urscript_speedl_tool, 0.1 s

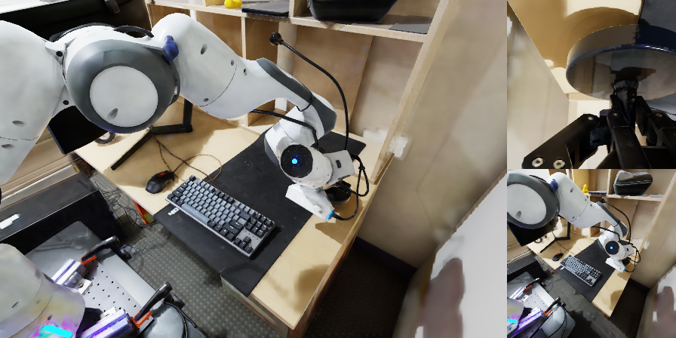R 255 562 582, 50 69 52, -72 1 69, 19. Camera 643, -1 65 76, 100 1 0

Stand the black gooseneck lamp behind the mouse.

speedl(in_tool([0.007, 0.000, 0.001, 0.00, 0.00, 0.00]), a=5)
rq_move(255)
